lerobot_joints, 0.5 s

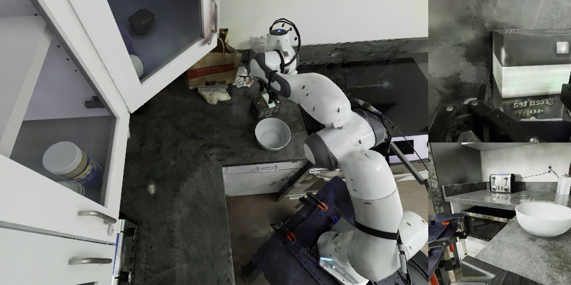R joints -9 52 -21 -61 16 102 -101, 685 -260 95, -13 5 -99, -94 31 14, 88. Camera 291 417 1031, 35 -30 -89, -64 -77 0
{"j1.pos": -8.7, "j2.pos": 52.1, "j3.pos": -20.8, "j4.pos": -60.7, "j5.pos": 16.4, "j6.pos": 102.3, "j7.pos": -100.8, "grip.pos": 99}

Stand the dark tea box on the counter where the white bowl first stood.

{"j1.pos": -8.0, "j2.pos": 50.7, "j3.pos": -20.9, "j4.pos": -64.1, "j5.pos": 16.3, "j6.pos": 104.3, "j7.pos": -100.7, "grip.pos": 100}
